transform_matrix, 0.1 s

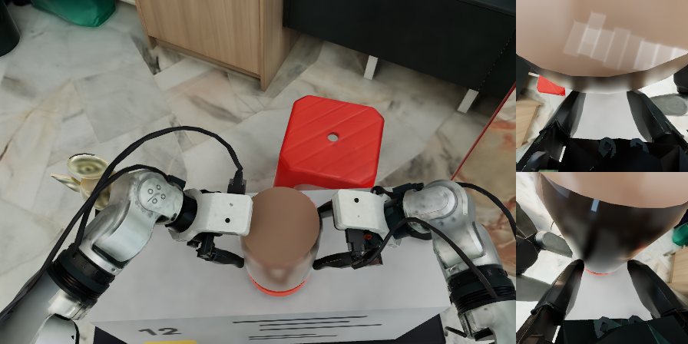R 340 -71 477, -5 76 -64, 98 15 10, 57. L 336 40 475, 6 -63 -78, -98 10 -15, 57. Camera 99 -8 1071, 50 5 -86, 7 -100 -1
right matrix: -0.171 0.984 -0.049 0.340 0.628 0.147 0.765 -0.071 0.760 0.100 -0.643 0.477; gripper: 0.057
left matrix: -0.172 -0.984 0.056 0.336 -0.773 0.099 -0.627 0.040 0.611 -0.151 -0.777 0.475; gripper: 0.057

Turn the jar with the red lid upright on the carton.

right matrix: -0.252 0.966 -0.052 0.335 0.574 0.192 0.796 -0.049 0.779 0.171 -0.603 0.491; gripper: 0.056
left matrix: -0.261 -0.963 0.068 0.329 -0.725 0.149 -0.673 0.020 0.638 -0.224 -0.737 0.493; gripper: 0.056
